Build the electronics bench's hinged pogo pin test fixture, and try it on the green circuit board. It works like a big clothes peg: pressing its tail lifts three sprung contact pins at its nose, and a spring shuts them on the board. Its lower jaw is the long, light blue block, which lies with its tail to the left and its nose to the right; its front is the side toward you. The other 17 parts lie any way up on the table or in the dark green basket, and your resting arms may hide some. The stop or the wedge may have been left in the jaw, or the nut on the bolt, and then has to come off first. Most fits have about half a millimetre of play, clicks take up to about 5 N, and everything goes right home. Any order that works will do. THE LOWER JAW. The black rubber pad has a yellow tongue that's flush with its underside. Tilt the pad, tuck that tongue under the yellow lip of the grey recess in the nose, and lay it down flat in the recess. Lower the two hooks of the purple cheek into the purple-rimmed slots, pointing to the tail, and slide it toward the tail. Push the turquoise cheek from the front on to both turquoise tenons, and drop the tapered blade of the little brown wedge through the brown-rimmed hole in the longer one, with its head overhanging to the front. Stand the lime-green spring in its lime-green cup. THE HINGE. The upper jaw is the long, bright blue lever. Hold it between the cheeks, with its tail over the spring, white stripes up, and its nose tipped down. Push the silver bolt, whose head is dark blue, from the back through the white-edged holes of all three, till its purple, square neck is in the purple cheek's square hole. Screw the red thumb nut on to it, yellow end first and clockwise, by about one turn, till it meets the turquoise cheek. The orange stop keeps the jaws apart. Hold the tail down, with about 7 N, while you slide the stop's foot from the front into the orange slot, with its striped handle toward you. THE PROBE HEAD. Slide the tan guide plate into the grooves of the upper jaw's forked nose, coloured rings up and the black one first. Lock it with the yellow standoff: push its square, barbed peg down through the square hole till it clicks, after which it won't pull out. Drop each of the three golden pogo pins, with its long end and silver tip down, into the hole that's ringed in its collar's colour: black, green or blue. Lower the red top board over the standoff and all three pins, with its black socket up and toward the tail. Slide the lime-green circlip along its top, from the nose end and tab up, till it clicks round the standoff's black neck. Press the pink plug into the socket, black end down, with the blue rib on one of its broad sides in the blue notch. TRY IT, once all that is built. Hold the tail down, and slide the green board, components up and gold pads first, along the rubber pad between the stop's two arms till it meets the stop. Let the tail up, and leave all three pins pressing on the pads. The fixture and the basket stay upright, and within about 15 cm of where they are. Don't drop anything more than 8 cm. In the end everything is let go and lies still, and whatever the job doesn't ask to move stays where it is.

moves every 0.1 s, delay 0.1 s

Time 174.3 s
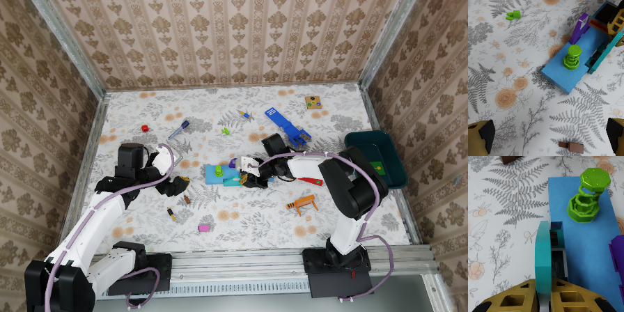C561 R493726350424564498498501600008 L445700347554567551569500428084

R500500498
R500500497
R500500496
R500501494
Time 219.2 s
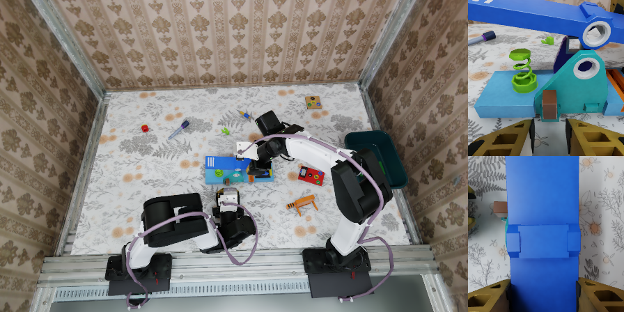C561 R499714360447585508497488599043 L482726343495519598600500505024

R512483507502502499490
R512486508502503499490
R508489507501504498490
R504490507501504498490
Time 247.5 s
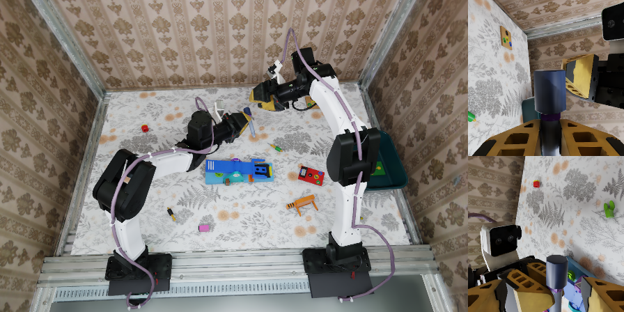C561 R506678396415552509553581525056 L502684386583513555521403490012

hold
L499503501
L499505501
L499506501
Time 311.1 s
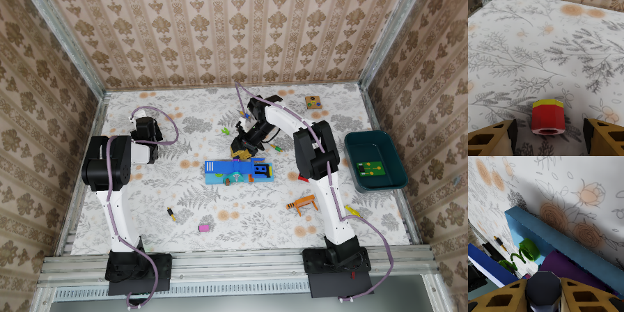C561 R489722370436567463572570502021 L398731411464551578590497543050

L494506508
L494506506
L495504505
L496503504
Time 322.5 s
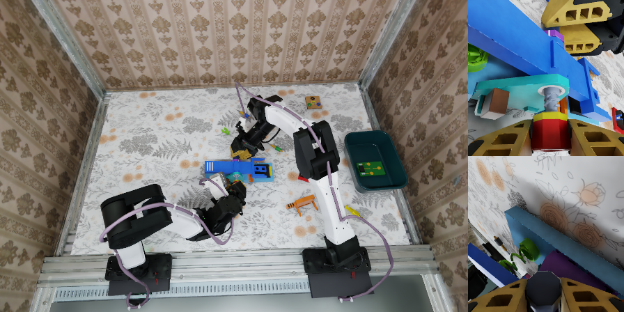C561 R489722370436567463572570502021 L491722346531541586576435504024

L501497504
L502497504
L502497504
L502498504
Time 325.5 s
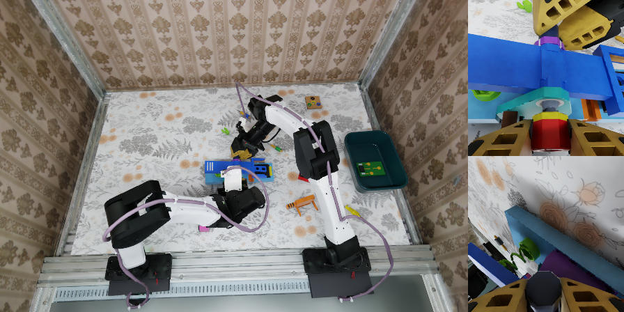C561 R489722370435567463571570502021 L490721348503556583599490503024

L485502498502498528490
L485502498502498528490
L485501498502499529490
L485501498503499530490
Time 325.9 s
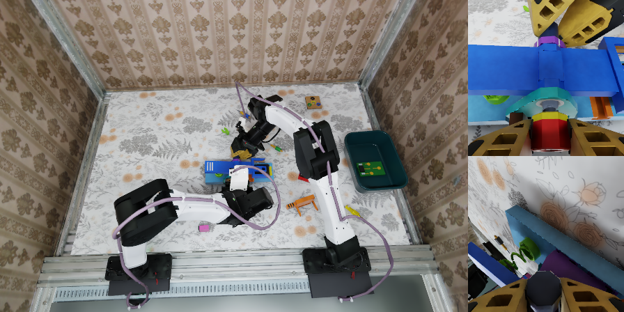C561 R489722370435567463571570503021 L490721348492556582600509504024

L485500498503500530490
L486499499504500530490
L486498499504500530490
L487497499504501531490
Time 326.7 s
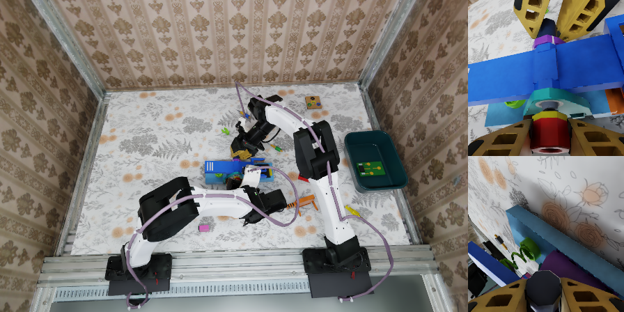C561 R489722370435566463571571503021 L490721348472553580590543504024

L488495499505503532490
L489495499505504533490
L489494499504505533490
L489494499504505534490
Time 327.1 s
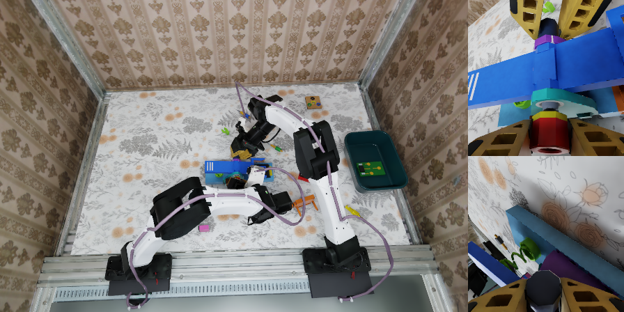C561 R489722370435566463571571503021 L489721348463548579583555505025

L490493499503506534490
L492495500504506534490
L494496500504507532490
L495496501503507532490
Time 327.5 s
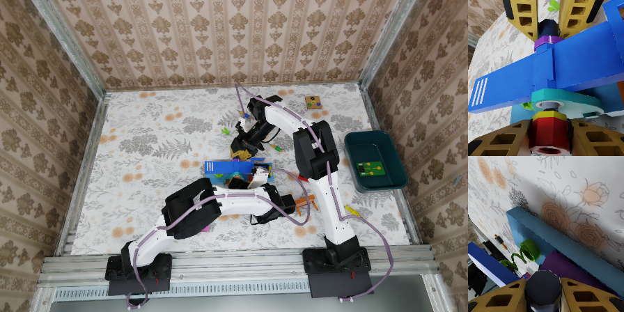C561 R489722370435566462571571503021 L489721348456542579574567505027

L495496501503507531490
L498498501503507528490
L500500502503507526490
L500500502503507521490
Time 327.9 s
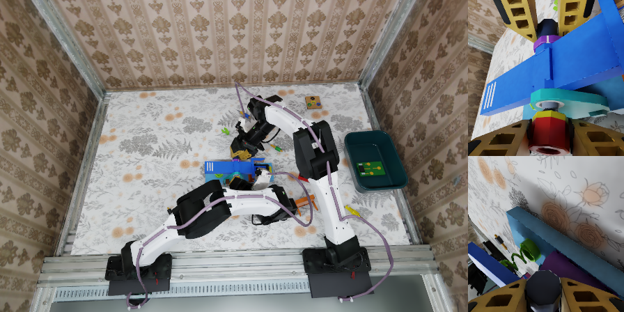C561 R489722370435566462571571503021 L489721348450536579563577505027

L501499502503507518490
L501500502503507514490
L501500502503507513490
L501500502504507513490
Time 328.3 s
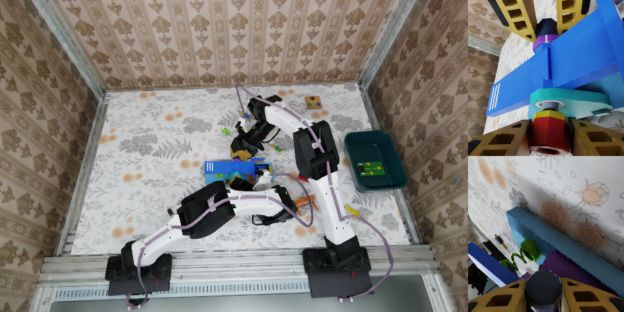C561 R489722370435566462571571503021 L489721348449535579560580504027

L501500502504507513490
L501500502504507513490
L501500502503507513490
L501499502503507513490
L500499501502503507521
L499500500500500501521
L500499500500500500515
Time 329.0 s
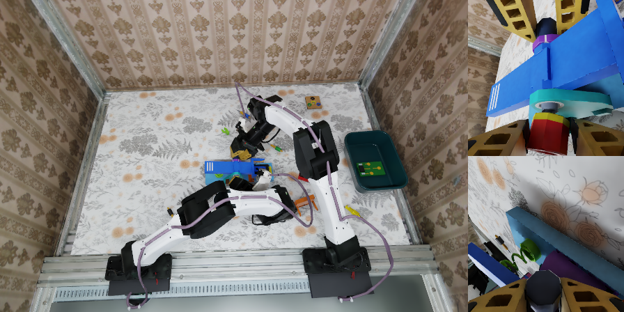C561 R489722370435566462571570500021 L489721348448534579559581504047

L500498499
R500500501503499501500 L504500497501500494492
R500500501503499501500 L508503496502500487492
L508502495502500483495
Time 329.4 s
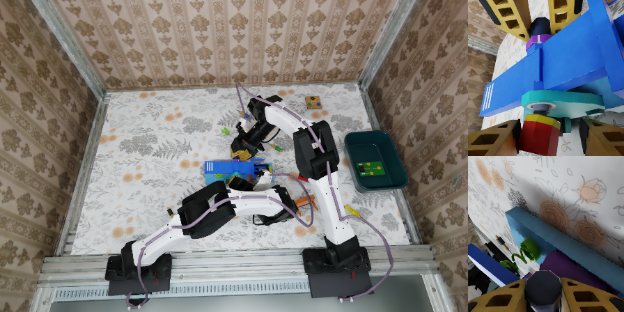C561 R489722370435566462571570500021 L489722348449536578561579503041

R500500501503499501500 L508502495503500479500
R501500501503499500500 L508502494502499477500
R500500501503498500500 L509503494502499477500
R500500501503498500500 L508503494501499477500
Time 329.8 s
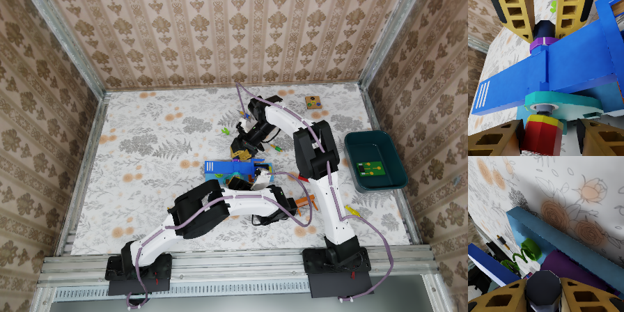C561 R489722370435565462571571499021 L490721348455540580572569506040

R500500501503498500500 L508503493500499477500
R500500501503498500500 L508503492499499476500
R501500501503498500500 L508504492499500476500
R500500501503498500500 L508504492499500477500
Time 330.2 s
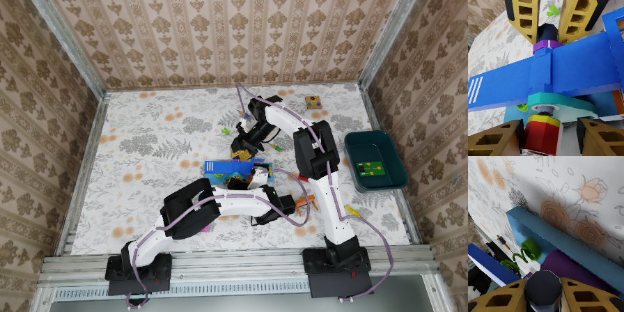C561 R489722370435565462571571499021 L490721348462545581583555508040

R500500501503499500500 L508504492499500477500
L508503493498500477500
L507502493498500477500
L508501494498500477500
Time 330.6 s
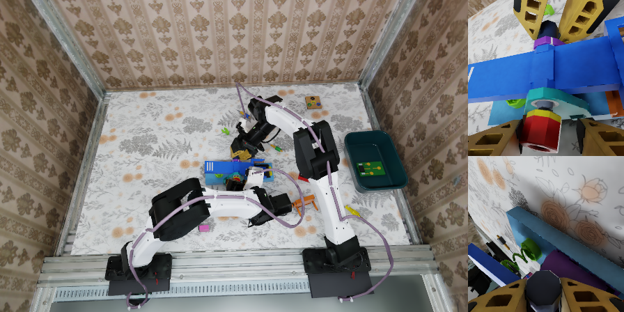C561 R489722370435565462571571499021 L490721348470550581591540509040

L508500494499501478500
L508500495499501478500
L509499495499501477500
L509498495500501477500
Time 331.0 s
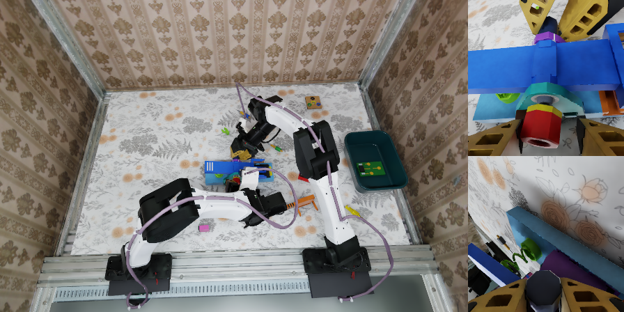C561 R489722370434565462571571500021 L491722347478554581596525509040

L510497495500502476500
L510496495500502476500
L511495496500502476500
L511493497500501477500
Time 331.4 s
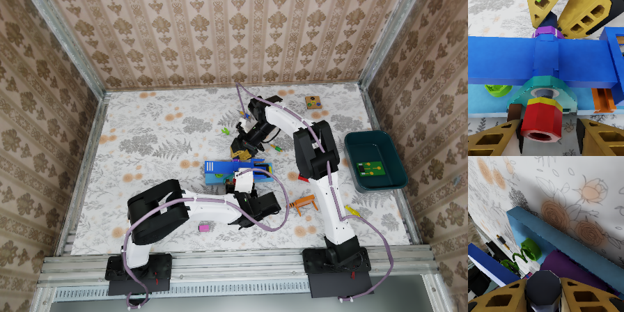C561 R489722370434565462571571500021 L491723346488556582599508508040

L510492497501502477500
L510492497501502476500
L510491497501502476500
L510489499501501476500
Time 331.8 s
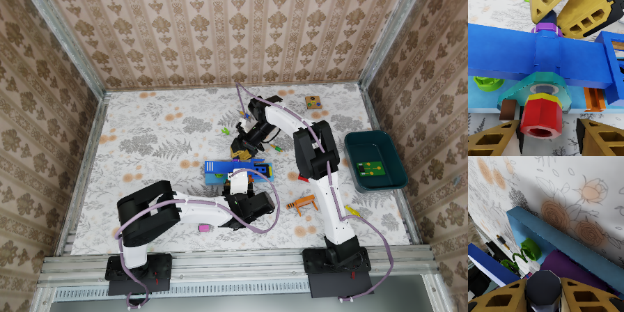C561 R489722370434565462571571500021 L491723345498557582599492507040

L509488499502501476500
L509488500502501476500
L508487500502501476500
L507486500502500476500
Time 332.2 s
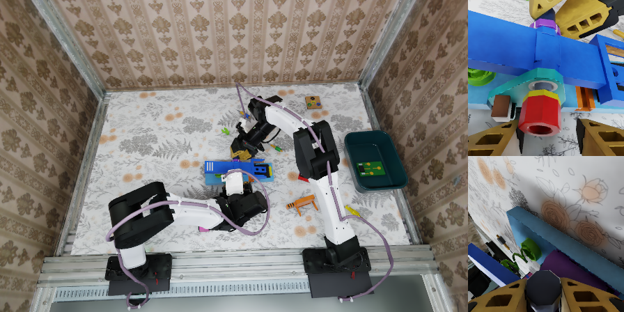C561 R489722370434565462571571500021 L492723345508557582597477506040

L507484500502500476500
L506484501502500476500
L505484501502500476500
L502486501502499478500
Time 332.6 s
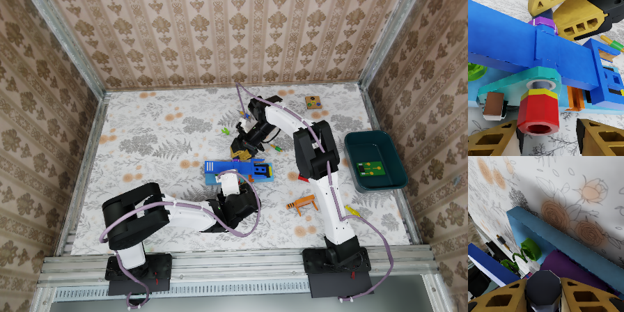C561 R489722370434565462571571500021 L493723345518555582593463504040

L500488501502499480500
L500488501502498483500
L501487501502499483500
L502486501502499481500
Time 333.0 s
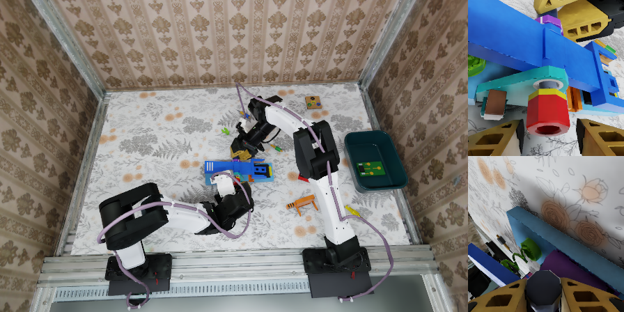C561 R489722370434565462571571500021 L492724345524552582589454504040

L498488501501499483500
L497490502501498485500
L497489502501498487500
L499489501501498488500
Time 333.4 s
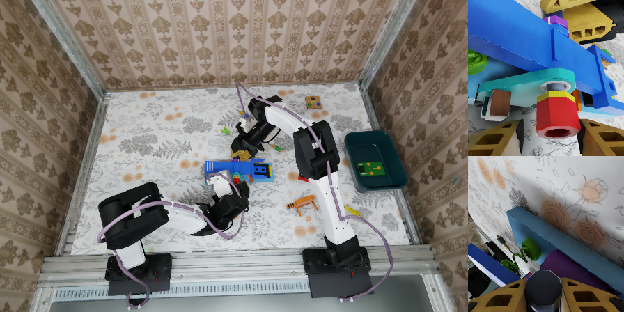C561 R489722370434565462571571500021 L491724346527550582585447504040

L499489500501498490500
L500489500501498491500
L499490500501498492500
L499490500501498493500
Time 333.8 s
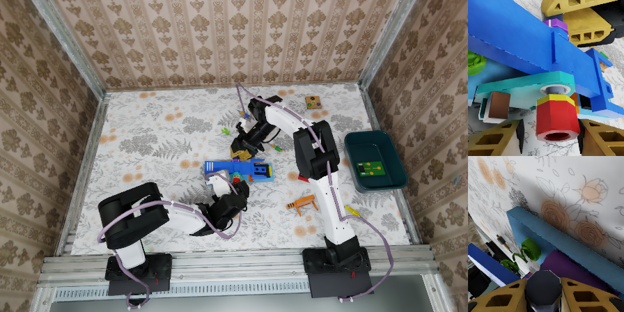C561 R489722370434565462571571500021 L491724346528549582583445504040

L498490499501498493500
L499491500501499494500
L500493500501499495500
L500496500
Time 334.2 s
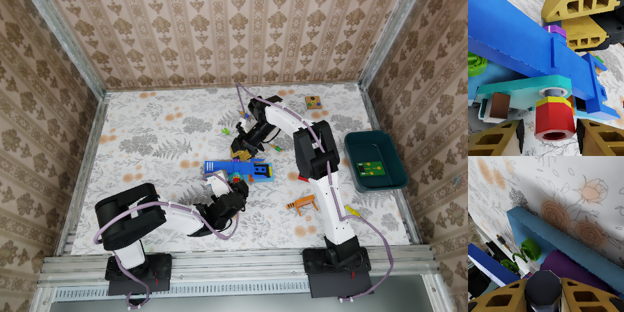C561 R489722370434565462571571500021 L491722346530547583580441505040

hold
hold
hold
hold
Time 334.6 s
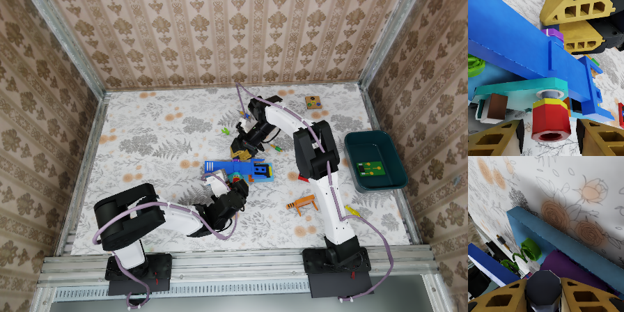C561 R489722370434565462571571500021 L491722346530547583579440505040

L500500500500500501472
L500500500500500501472
L500500500500500501485
L500500500500500501486
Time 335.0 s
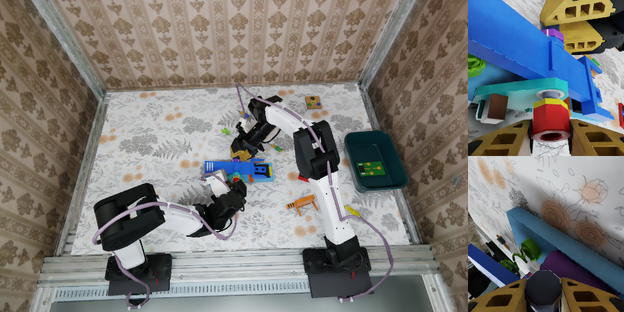C561 R489722370434565462571571500021 L491722346530547583580440505026

L500500500500500501486
L500500500500500501486
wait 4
L494506498499499509490
L489512496499499517490
L487512496499499524490
L485512497499498528490
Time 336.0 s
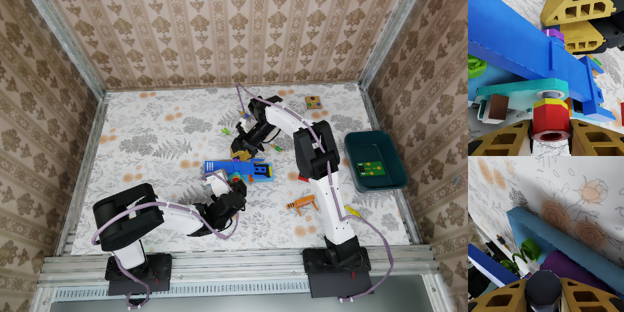C561 R489722370434565463570571500021 L491722346527549583582443506026

L485511497499499531490
L484511497500500532490
L484510497500501534490
L484510497501501535490
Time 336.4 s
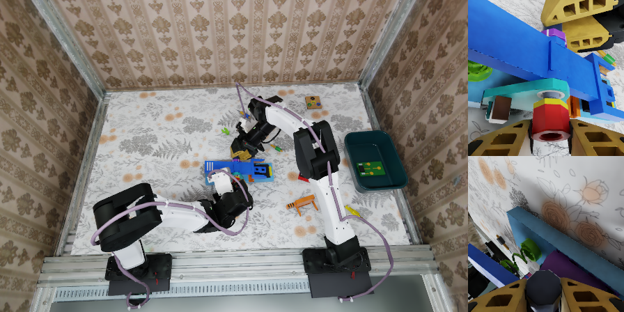C561 R489722370434565463570571501021 L490721346518556581590458509025

L484509497502501536490
L484508497503501537490
L484508497503502537490
L484506498503502538490
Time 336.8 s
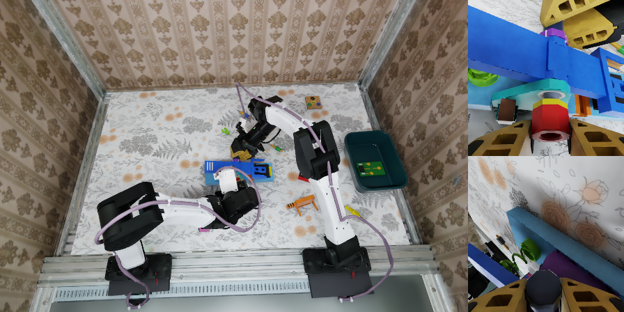C561 R489722370434566463570571501021 L490721346509559581596472510025

L484506498502503539490
L484505498502504540490
L484504497502504541490
L484504498503505542490
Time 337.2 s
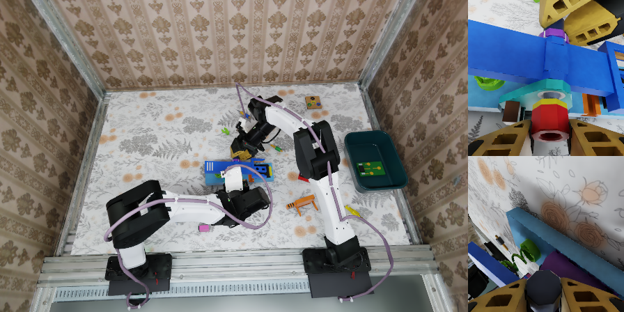C561 R489722370435566463571571502021 L490721346498561579599489511025

L483503498503505543490
L483502498502506543490
L484501498502506544490
L484500498502506544490
